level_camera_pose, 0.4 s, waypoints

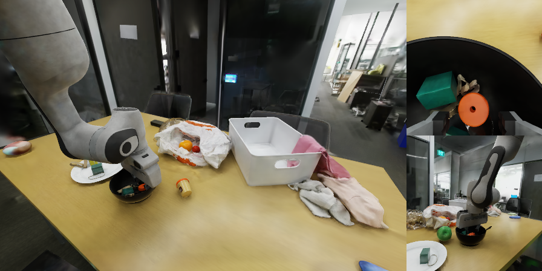R -228 426 460, 0 100 0, 80 0 -60, 50. Camera 477, 0 45 89, 100 0 0
R443606365500600500580500440050

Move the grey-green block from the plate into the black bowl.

R443601364501600500580499440049
